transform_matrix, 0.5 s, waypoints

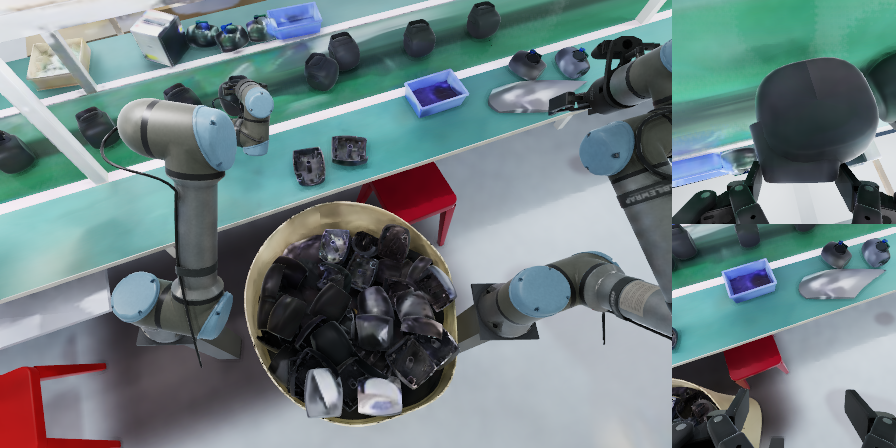R 367 -537 425, 47 0 -88, 0 -100 0, 88. L 754 322 134, 75 38 -54, -30 93 23, 70. Camera -239 13 1098, 43 -1 -90, -1 -100 0
right matrix: 0.885 -0.002 0.466 0.367 -0.001 -1.000 -0.004 -0.537 0.466 0.003 -0.885 0.425; gripper: 0.088
left matrix: -0.588 -0.301 0.751 0.754 0.009 0.926 0.378 0.322 -0.809 0.229 -0.542 0.134; gripper: 0.070

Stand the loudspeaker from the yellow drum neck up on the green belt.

left matrix: -0.584 -0.302 0.753 0.753 0.013 0.924 0.381 0.322 -0.811 0.233 -0.536 0.111; gripper: 0.030
